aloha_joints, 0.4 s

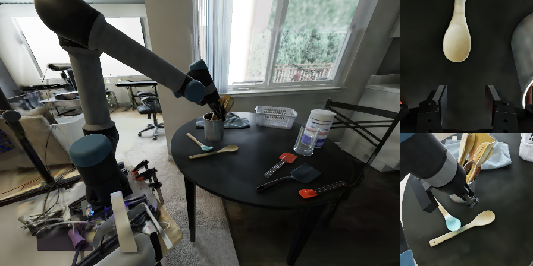R joints -201 -83 117 -149 -94 176, 578 -91 207, 37 -21 -91, 31 95 -9, 37. Camera 3 -568 496, 59 67 -46, 74 -67 -3
[-3.502, -1.443, 2.037, -2.597, -1.632, 3.067, 0.44]

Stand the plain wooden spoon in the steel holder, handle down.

[-3.581, -1.139, 1.829, -2.138, -1.575, 3.121, 0.44]
